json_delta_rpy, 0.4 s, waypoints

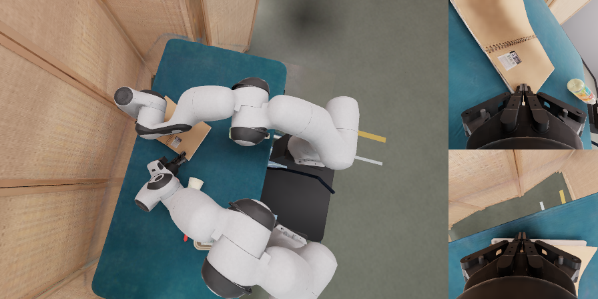R 802 -152 31, 13 -2 -99, -25 -97 -1, 1. L 565 -22 33, -10 -73 -68, -69 -44 58, 1. Camera 338 14 1021, 4 -13 -99, -95 -31 0

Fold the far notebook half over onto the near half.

{"right": {"position": {"x": -12.7, "y": 0.7, "z": -2.6}, "rotation": {"roll": -0.2, "pitch": 1.6, "yaw": 0.1}, "grip": 0.00}, "left": {"position": {"x": 8.9, "y": -0.6, "z": -11.9}, "rotation": {"roll": 0.2, "pitch": -1.2, "yaw": -0.2}}}
